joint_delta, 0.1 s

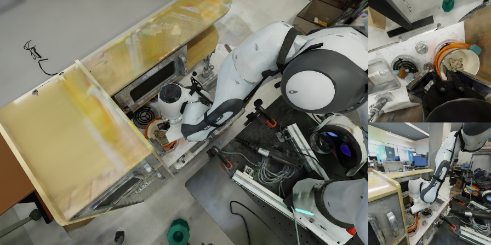R joints -6 57 21 -106 -46 155 62, 560 195 83, 1 2 -100, 22 97 2, 27. Camera 306 333 973, 25 -20 -95, -63 -78 0

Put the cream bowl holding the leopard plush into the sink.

R510509493512494501508473
